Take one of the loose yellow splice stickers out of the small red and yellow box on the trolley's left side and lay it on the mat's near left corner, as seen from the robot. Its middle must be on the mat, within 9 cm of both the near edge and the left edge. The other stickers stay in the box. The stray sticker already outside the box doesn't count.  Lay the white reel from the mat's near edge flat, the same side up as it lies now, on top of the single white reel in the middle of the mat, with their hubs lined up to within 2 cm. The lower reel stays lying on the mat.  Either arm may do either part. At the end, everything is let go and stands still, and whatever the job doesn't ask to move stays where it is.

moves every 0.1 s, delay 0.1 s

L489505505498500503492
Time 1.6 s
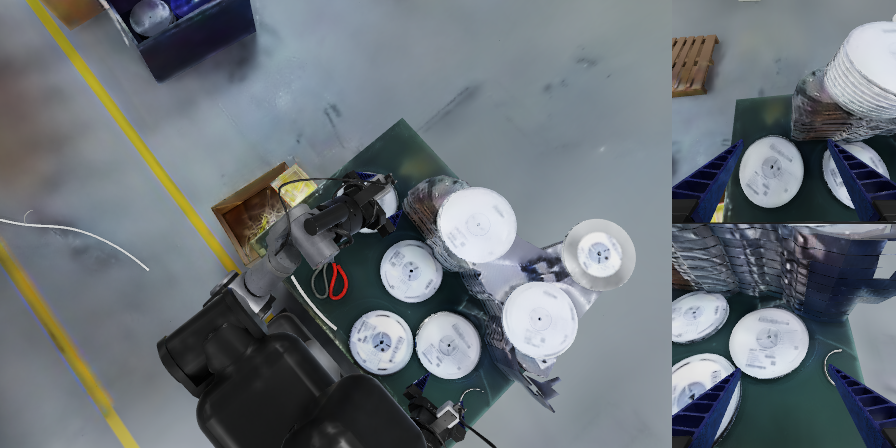C581 R571805194551562560575501434104e494737107 L534776313566560544556499417104e447767250

L478509510496500506492
L470511516495499509480e478490530
L469512516494498509484e475487533
L469513517495499509491
L469513516495499509484
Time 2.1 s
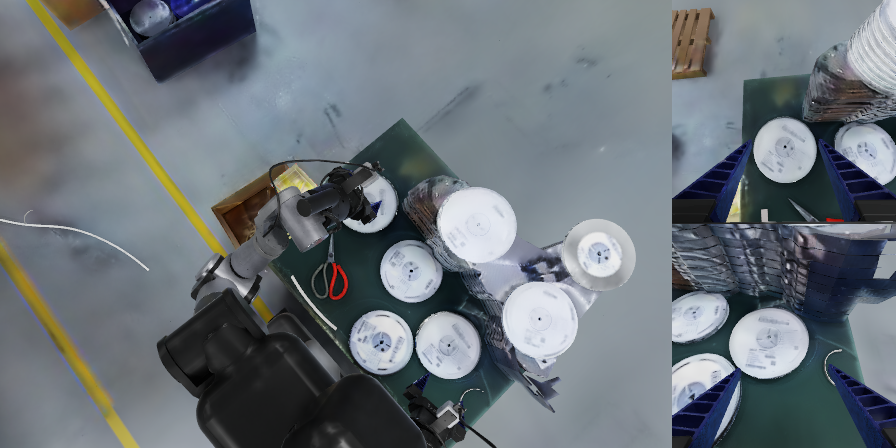C581 R571805194551562560575501434104e494737107 L522781318558572538556498417082e440764260

L468512517494498509485
L469512516494499509491
L481507510497499506500e484488516
L481507510497499505484e482486517
L473512511495500508485
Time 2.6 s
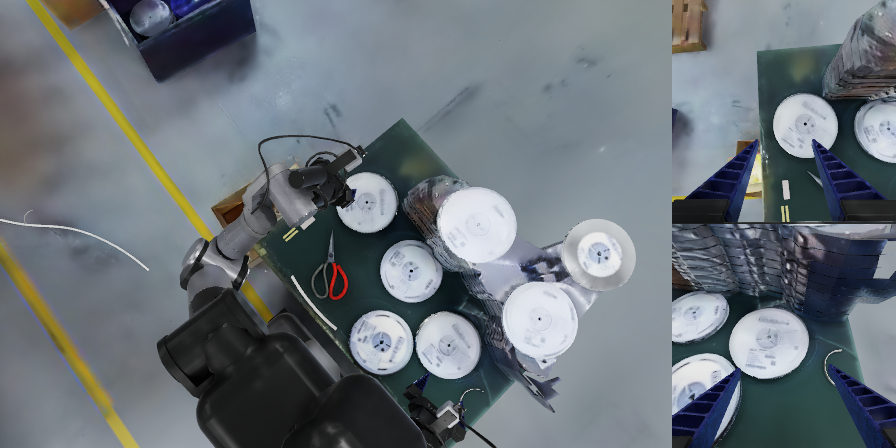C581 R571805194551562560575501434104e494737107 L508786324547582532558499418063e434759269

L466514516494499510491
L481507510497499505500
L482507510497499505484e485484514
L474512512494499508485e482478519
L466515516494499510491
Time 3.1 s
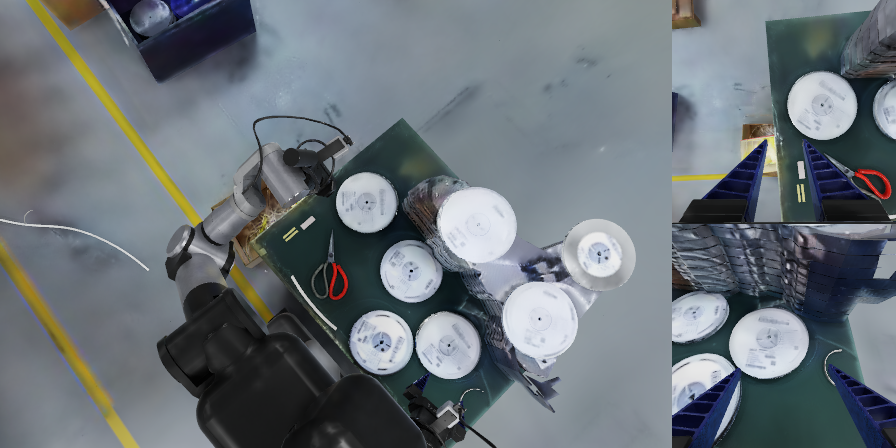C581 R571805194551562560575501434104e494737107 L494792331534591524559499419038e427752277

L481510508496499506500
L484513506496499506492
L479520507495500508492e492483513
L473525507493499510500e492481515
L474529505493499510500
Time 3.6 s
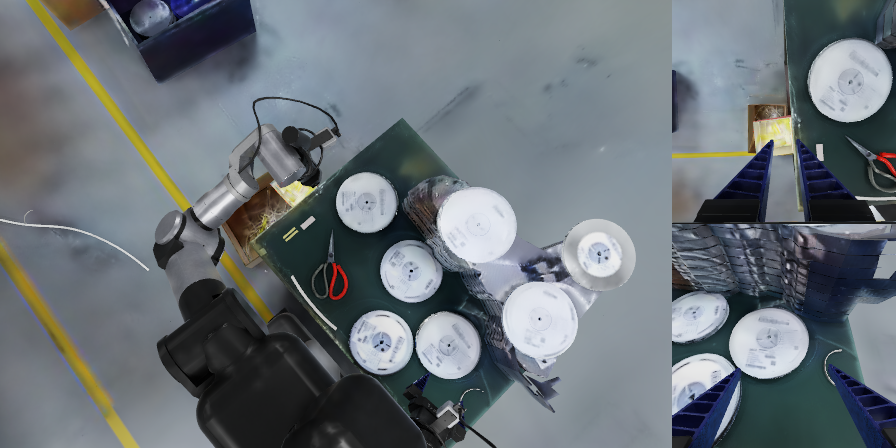C581 R571805194551562560575501434104e494737107 L484800334523596517559500419030e425745282

L481531502493500509500
L483532502493500509500
L490518502496500506500
L492519501496500505500e506494509
L490528502495500507500e512495510
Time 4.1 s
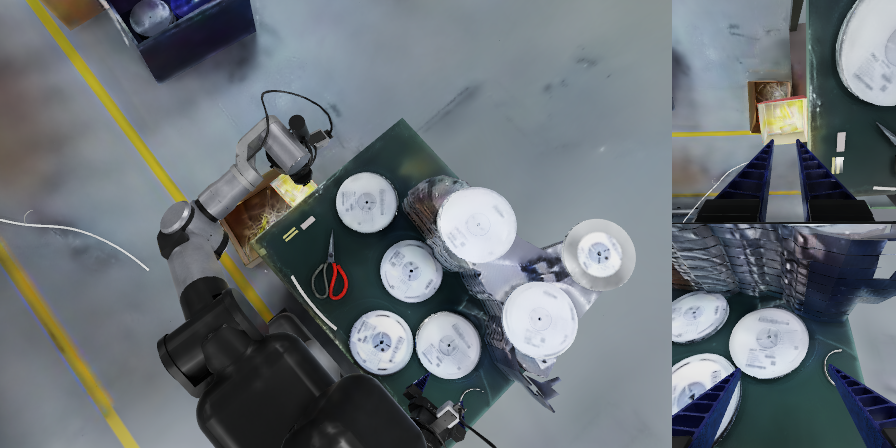C581 R571805194551562560575501434104e494737107 L476814335509599505559499419029e429744286

L485534501494500510500
L491531500496500505500
L496527500
L496522500
L498517500
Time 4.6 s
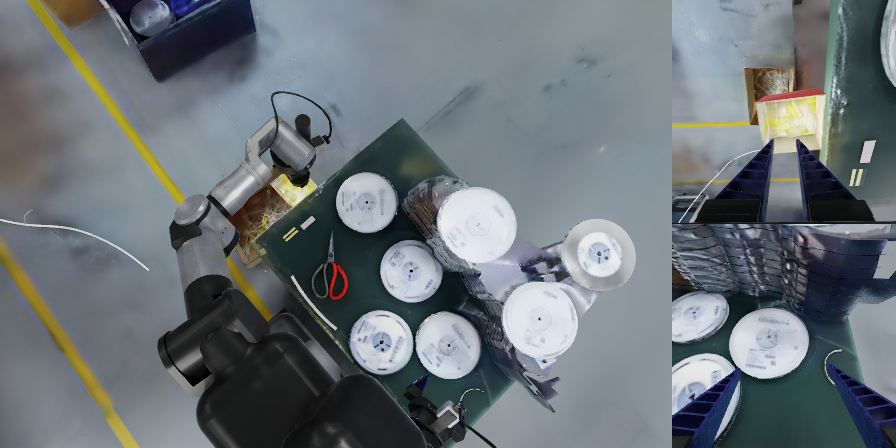C581 R571805194551562560575501434104e494737107 L471829336501600500559499419029e434744288

L499514500
L500511499
L500509499
L500508500
L500507500
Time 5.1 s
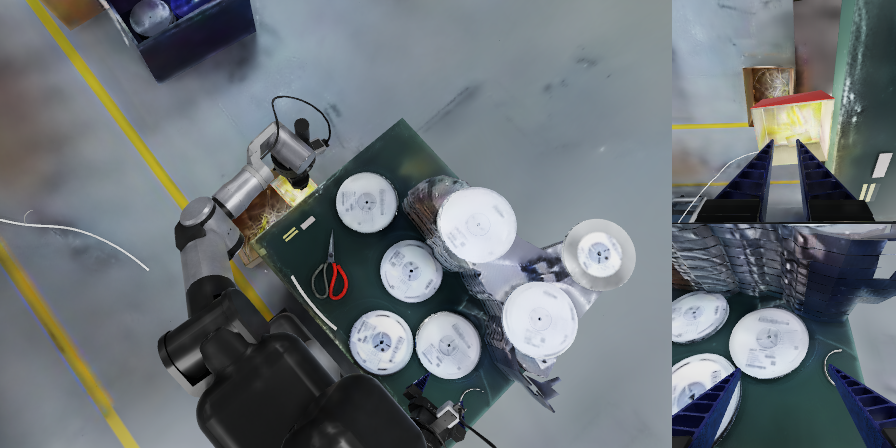C581 R571805194551562560575501434104e494737107 L471834336501600500559499420029e436745287

L501506500
L501506500
L501506500
L500504500
hold
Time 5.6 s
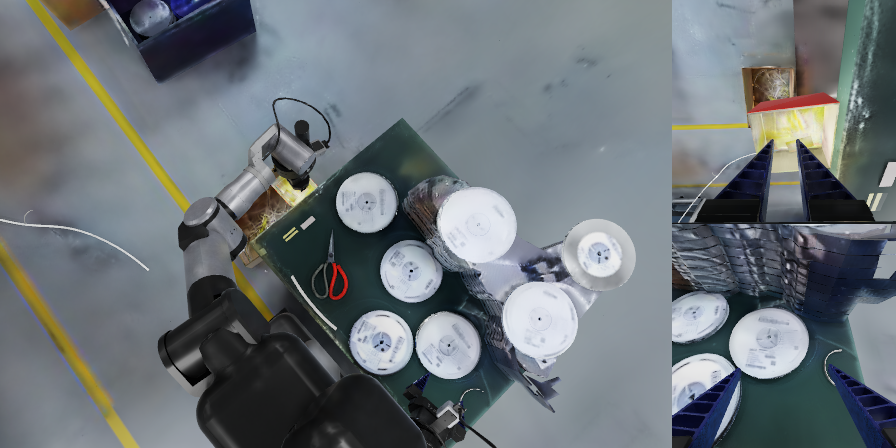C581 R571805194551562560575501434104e494737107 L471837336501600500559499420029e438746287

hold
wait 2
L501503501
L501505501
L500506500
L500506501
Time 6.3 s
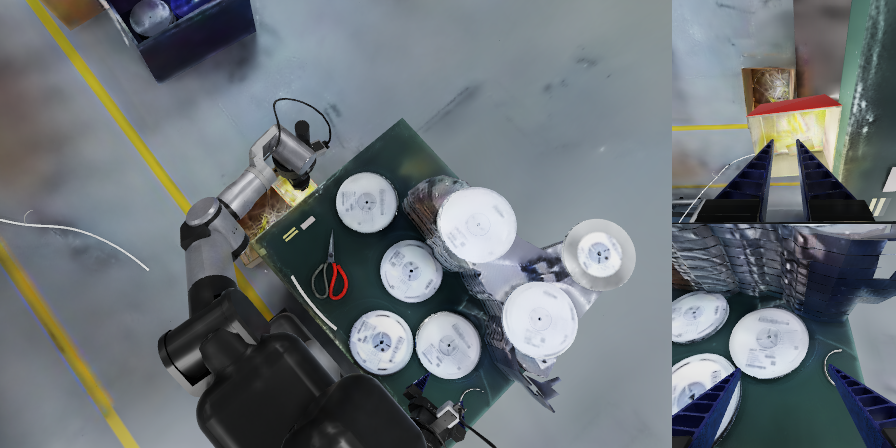C581 R571805194551562560575501434104e494737107 L471839336501600500559499419029e439746287

L500504501
L500504501
L500505501
L500506501
L500504501
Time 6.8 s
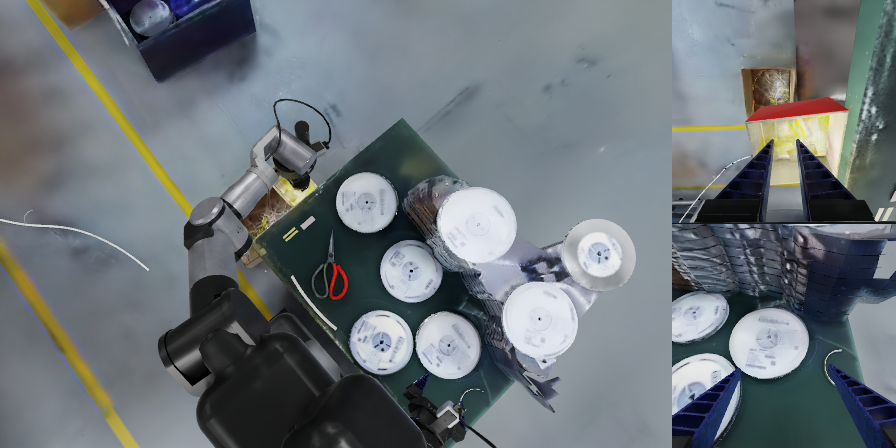C581 R571805194551562560575501434104e494737107 L471841336501600500559499419029e441747287

L500504500
L500505500
L500506500
L500504500
L500503500
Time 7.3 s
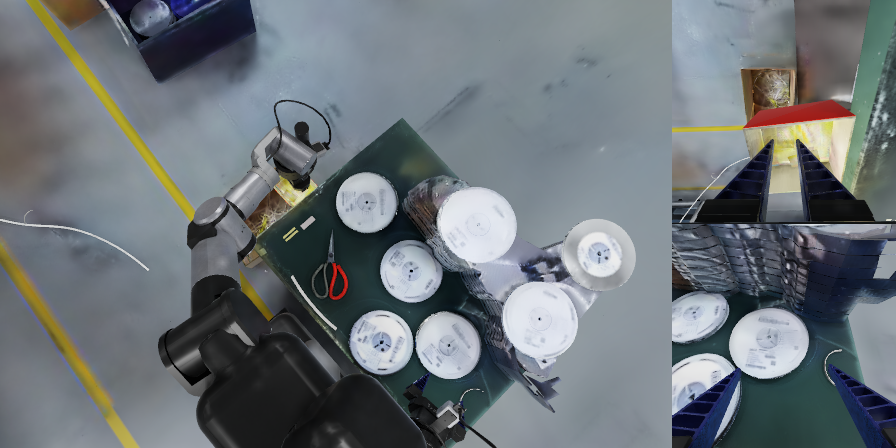C581 R571805194551562560575501434104e494737107 L471844337501600500559499419029e442747287

L500504500
L500504500
L500504500
L500504500
L499504500
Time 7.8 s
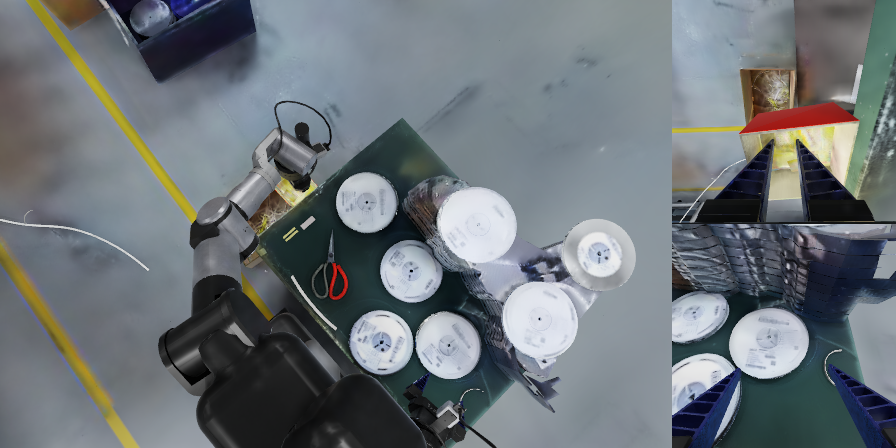C581 R571805194551562560575501434104e494737107 L471846337501600500559499419028e444747288

L500500500
L500500500
hold
hold
L499501500500500500482
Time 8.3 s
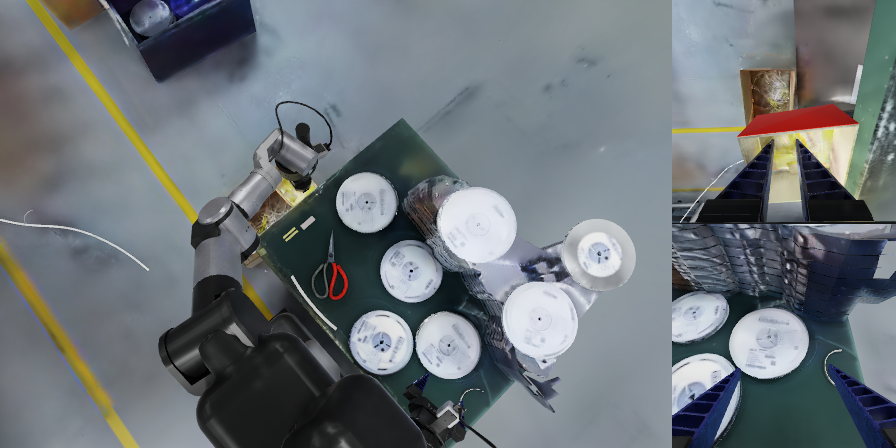C581 R571805194551562560575501434104e494737107 L472846337501600500559499419028e444747287

L499501500500500500482
L499501499500500500489
L500500499500500500490
L500500499500500500490
hold
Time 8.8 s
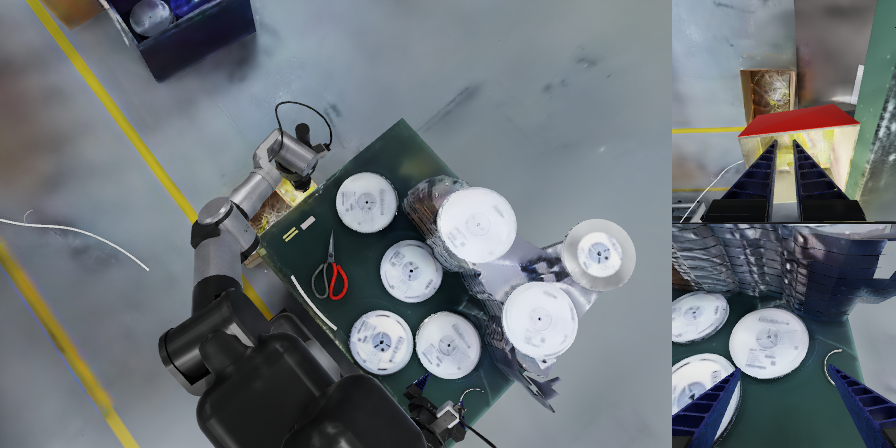C581 R571805194551562560575501434104e494737107 L471846337501600500559499419021e444747287

hold
L500487500
L500473500
L501459502
L502451500
L502463487
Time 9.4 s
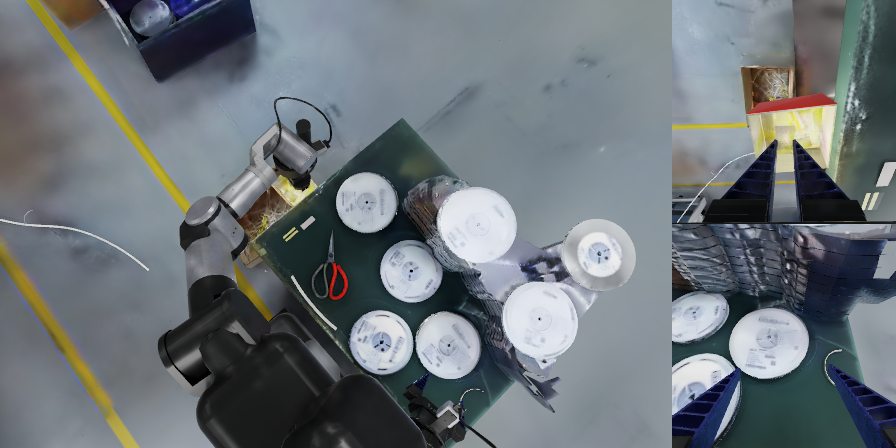C581 R571805194551562560575501434104e494737107 L471834335500600499560499420021e437746287

L502479475
L502487468
L500490469
L497495467
L495498464
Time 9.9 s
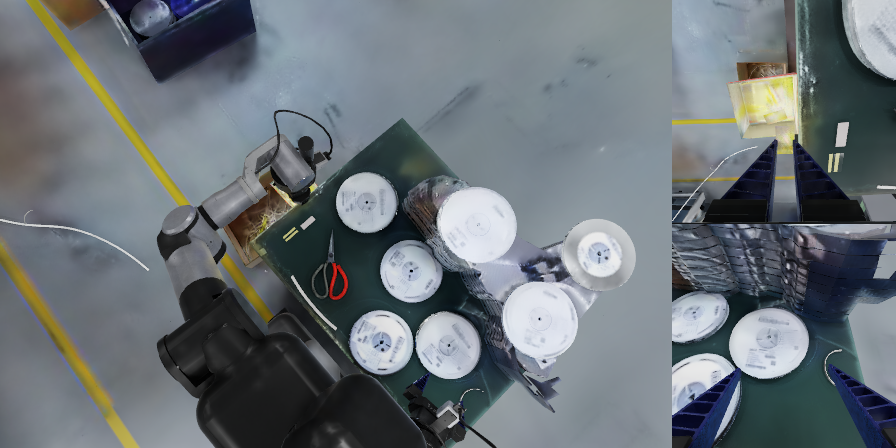C581 R571805194551562560575501434104e494737107 L472825322501600500560499420021e426746282

L498498478
L493499480500499500490e483495493
L488499474500496500490e477493489
L483500467500496500490
L491499480
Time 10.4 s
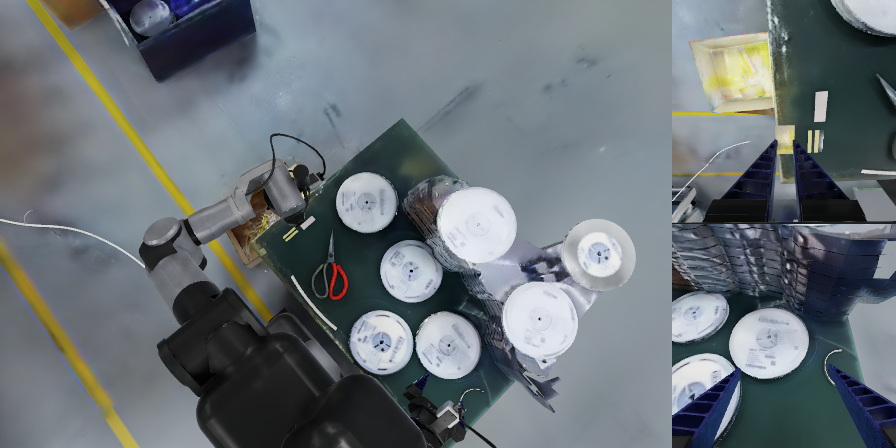C581 R571805194551562560575501434104e494737107 L467824307500600499563499422021e416745275

L489500481500498500490
L485500476501496500490
L482501471500496500490e478491482
L489499482e485491492
L491504487500499500490
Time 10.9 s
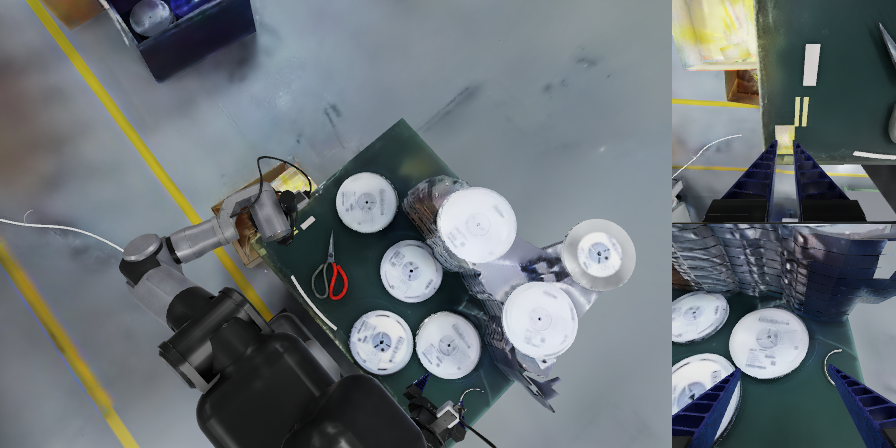C581 R571805194551562560575501434104e494737107 L460825295501600499567499426021e407744267

L492508488
L492509487500498500490
L494507490
L497504494
L498504497
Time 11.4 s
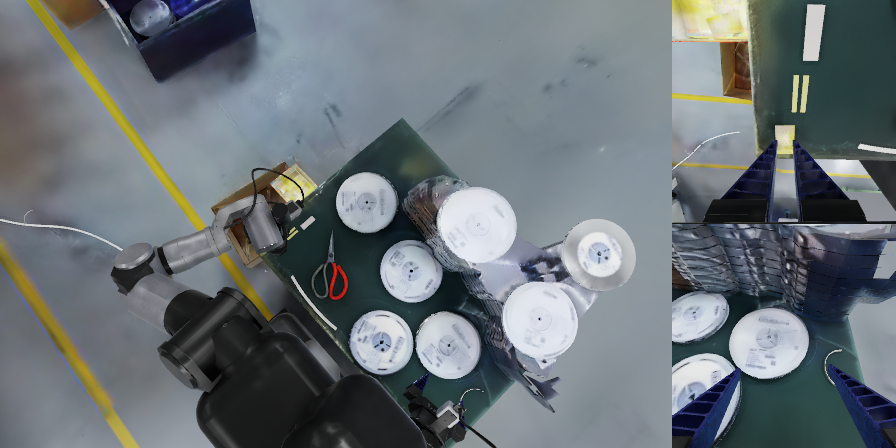C581 R571805194551562560575501434104e494737107 L456829289500600500569499428021e403743262

L499505498
L499506497
L499506497
L498506498
L498505498
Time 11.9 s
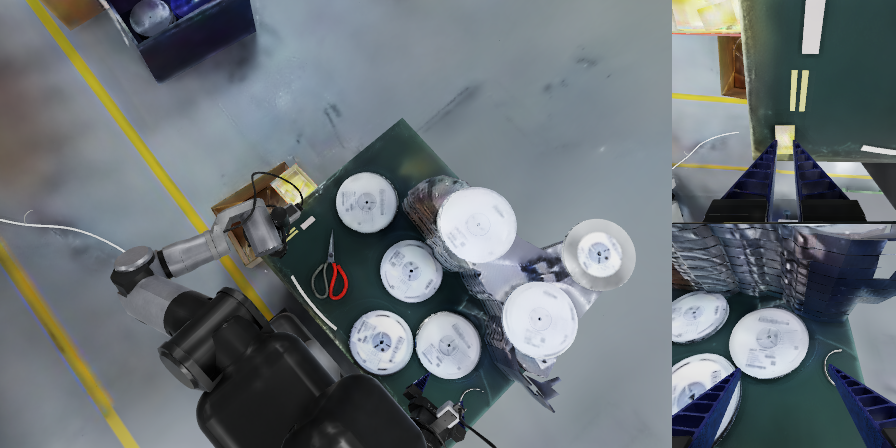C581 R571805194551562560575501434104e494737107 L455831288501600500569499427021e403743260

L498505498
L499504499
hold
hold
hold
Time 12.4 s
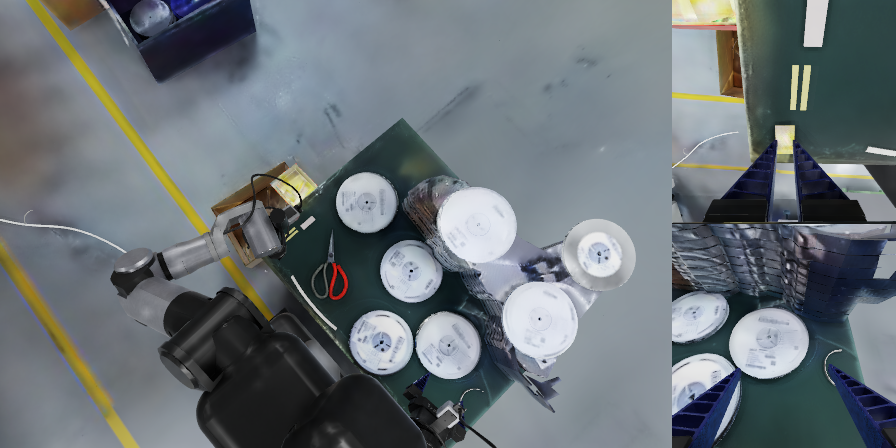C581 R571805194551562560575501434104e494737107 L455833287501600500569499428021e403743260

hold
L501500500500500500514
L501500500500500500511
L501499501500500500507
L500499501
hold
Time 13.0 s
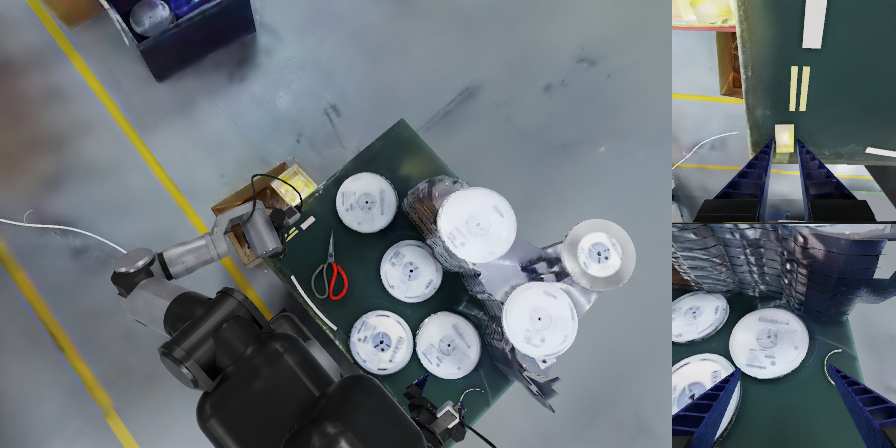C581 R571805194551562560575501434104e494737107 L455833287501600500569499427031e403743260

hold
L500500500500500500506
L500500500500500500506
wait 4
L502486499500500500505
L505473499500500500505
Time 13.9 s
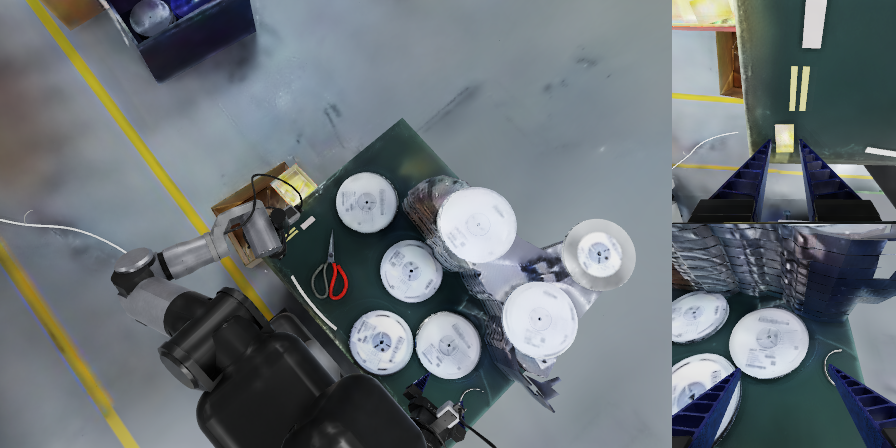C581 R571805194551562560575501434104e495737106 L455831287500600499569499428038e404744261

R496502501497494501493 L516473496499495500508
R491505502494488501493 L526479492497491501506
R494503502496490500495 L524487494497494500500
R494503502497492500491 L526493493497493500507
R492504502495490501492 L530497489496488501506e522508520
